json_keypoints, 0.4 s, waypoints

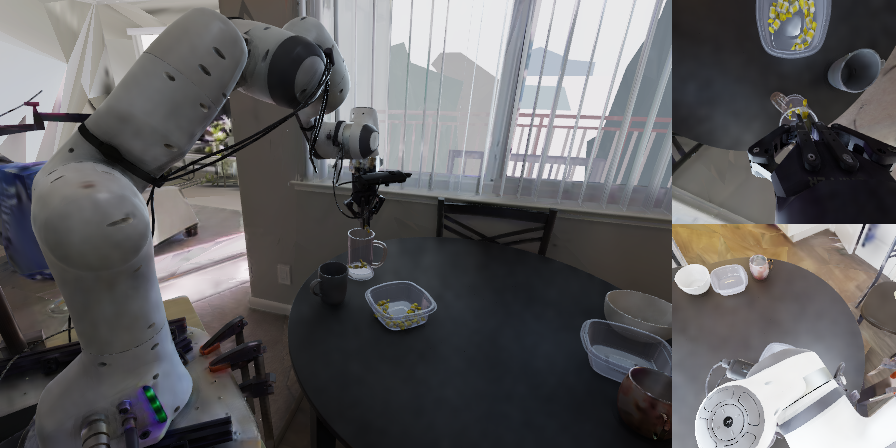R 665 252 197, 3 -5 -100, -96 26 -4, 13. Camera 21 -518 611, 53 76 -38, 82 -57 1
{"arm": {"points": [661.6, 257.4, 316.7, 680.8, 247.6, 197.5, 649.3, 256.1, 196.2]}}

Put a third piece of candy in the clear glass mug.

{"arm": {"points": [679.2, 290.8, 274.5, 688.8, 288.2, 154.5, 669.5, 293.7, 154.5]}}
